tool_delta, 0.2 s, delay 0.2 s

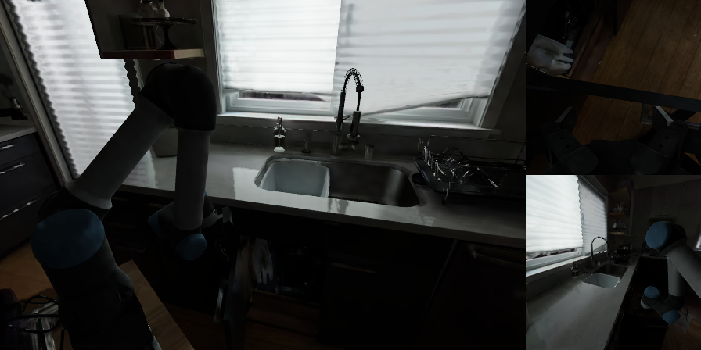R -151 692 729, 30 95 5, 17 0 -99, 85. Camera 549, -1 46 89, 100 2 0

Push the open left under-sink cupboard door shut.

R479504505500501499500
